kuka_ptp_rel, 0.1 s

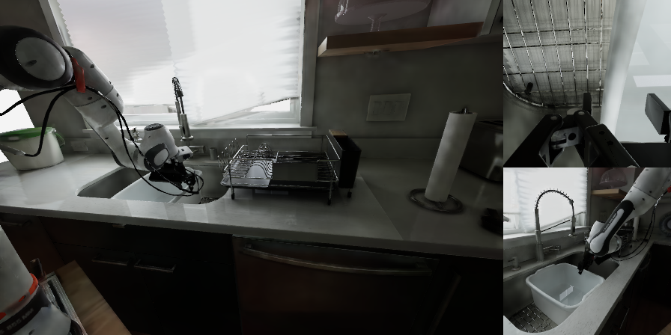R joints 5 19 11 -132 -1 172 -7, 585 183 -44, 31 14 -94, -39 92 1, 57. Camera 103 -605 417, 72 57 -40, 60 -80 -5

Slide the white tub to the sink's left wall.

PTP_REL {A1 -0.02, A2 0.01, A3 0.00, A4 0.05, A5 0.19, A6 -0.10, A7 -0.24}
GRIP(17.4)
